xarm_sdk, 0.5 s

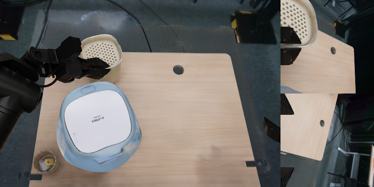R 375 -461 212, 76 28 -59, 35 -94 1, 108. L 550 64 160, 34 -68 -65, -94 -27 -21, 9. Camera 145 1 855, 41 -7 -91, -3 -100 7
right.set_servo_cartesian([374.8, -460.7, 212.3, 179.1, -53.8, 21.3])
right.set_gripper_position(850)
left.set_servo_cartesian([550.5, 63.8, 160.0, -162.4, -47.1, -87.2])
left.set_gripper_position(71)

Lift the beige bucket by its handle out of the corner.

left.set_servo_cartesian([555.6, 13.6, 151.8, -162.5, -46.8, -99.9])
left.set_gripper_position(0)
